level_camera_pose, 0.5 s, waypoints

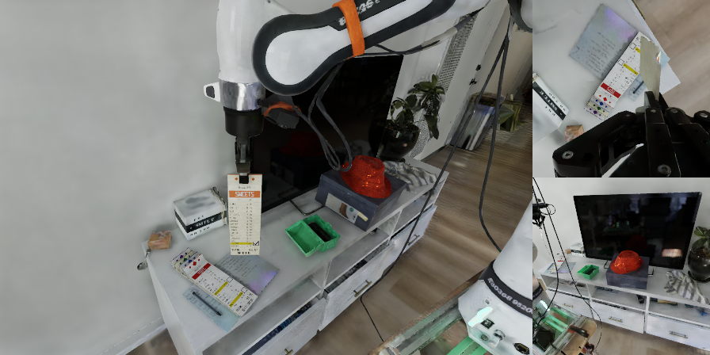R -34 312 496, 1 100 0, 4 0 -100, 2. Camera 731, 3 53 85, 100 -5 0
R491578374501600500504500400002

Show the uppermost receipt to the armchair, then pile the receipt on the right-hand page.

R490577373500600500500500400000
